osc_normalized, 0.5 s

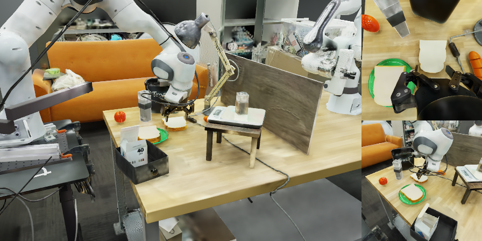R 621 -38 51, 6 43 -90, 99 -13 0, 88. Camera 103 -1239 576, 38 84 -38, 91 -41 0

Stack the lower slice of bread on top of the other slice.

[0.004, -0.001, -0.112, 0.000, 0.000, 0.000, -1.00]
